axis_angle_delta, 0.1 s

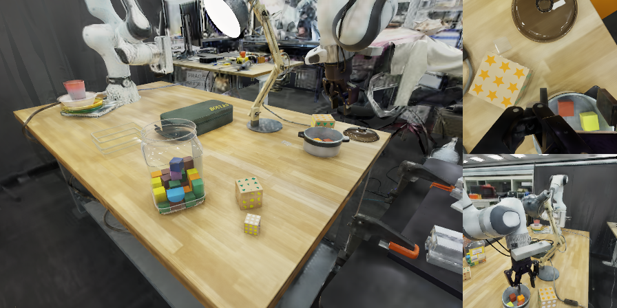R 443 -251 137, -12 -30 -95, -91 42 -1, 56. Camera 115 524 395, 65 -58 -49, -67 -74 -2

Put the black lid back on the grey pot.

position: -2.3 -8.2 -0.2; rotation: 0.93 -0.36 0.05 11.8; gripper: 5.6
